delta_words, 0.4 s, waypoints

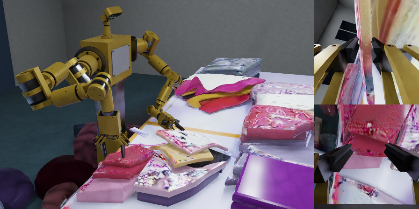R -184 696 1264, 4 97 24, 99 -1 -12, 69. L 135 787 1702, 48 3 -88, -26 96 -11, 23. Camera 877, 0 34 94, 100 0 0

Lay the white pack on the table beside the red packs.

R right 0 tipaway 0 open 1 L left 4 up 6 away 2 tipnear 1 tipright 1 close 23
